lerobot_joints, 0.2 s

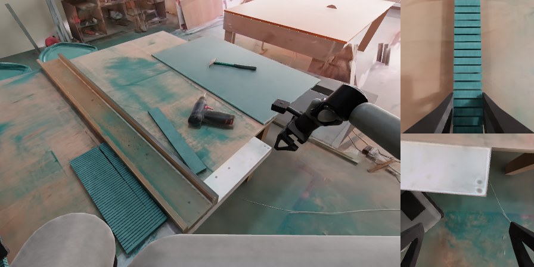R joints -19 54 -21 -120 10 65 -48, 516 -221 97, 23 29 -93, 77 -64 -1, 89. L joints 42 16 74 -134 41 77 -7, 190 554 48, 39 41 -82, 71 -70 -1, 28. Torso joints 678. Base. Camera 66 58 585, 70 0 -72, 1 -100 1
{"right_j1.pos": -18.8, "right_j2.pos": 54.0, "right_j3.pos": -21.4, "right_j4.pos": -119.9, "right_j5.pos": 9.7, "right_j6.pos": 65.4, "right_j7.pos": -48.4, "right_grip.pos": 99, "left_j1.pos": 42.0, "left_j2.pos": 15.6, "left_j3.pos": 74.4, "left_j4.pos": -133.7, "left_j5.pos": 40.7, "left_j6.pos": 77.3, "left_j7.pos": -7.2, "left_grip.pos": 31, "t1.pos": 677.8, "forward.pos": 0.0, "left.pos": 0.0, "turn_left.pos": 0.0}

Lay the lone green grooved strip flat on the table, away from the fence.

{"right_j1.pos": -18.8, "right_j2.pos": 54.0, "right_j3.pos": -21.4, "right_j4.pos": -119.9, "right_j5.pos": 9.7, "right_j6.pos": 65.4, "right_j7.pos": -48.4, "right_grip.pos": 99, "left_j1.pos": 42.0, "left_j2.pos": 15.7, "left_j3.pos": 74.5, "left_j4.pos": -133.8, "left_j5.pos": 40.8, "left_j6.pos": 77.4, "left_j7.pos": -7.2, "left_grip.pos": 0, "t1.pos": 677.8, "forward.pos": 0.0, "left.pos": 0.0, "turn_left.pos": 0.0}
